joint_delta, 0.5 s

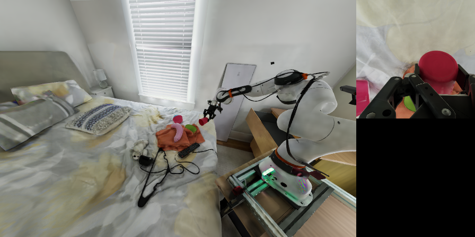R joints -55 69 54 -96 -37 129 -91, 636 -8 79, -6 43 -90, -99 -14 0, 57. Camera -56 649 693, 75 -36 -56, -41 -91 3

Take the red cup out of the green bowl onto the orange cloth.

R502610519622551428397461
